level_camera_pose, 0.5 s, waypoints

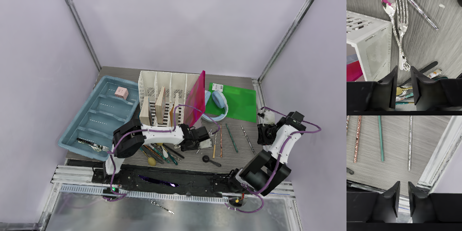R 452 833 355, -10 91 40, 97 1 23, 17. L 77 927 371, 19 94 28, 9 27 -96, 25. Camera 978, 1 86 51, 100 -2 0
R613708339490591540597501523017 L519732343519594528509527404025

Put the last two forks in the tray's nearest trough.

R613708339490591539597501523018 L525733347526590534517530406024
